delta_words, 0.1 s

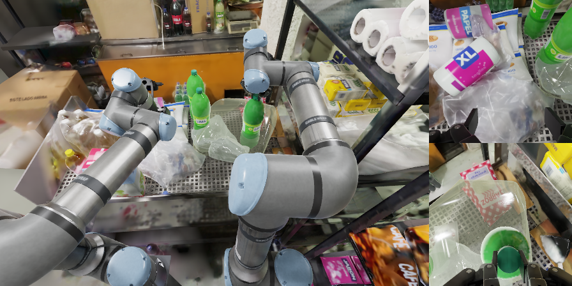R 178 576 764, 18 94 29, 85 0 -52, 31. L -266 617 668, 0 91 42, 100 0 -1, 87. Camera 940, -1 76 65, 100 2 0

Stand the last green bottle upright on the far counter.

R left 21 up 1 away 15 ccw 3 close 31 L right 0 tipaway 0 open 1
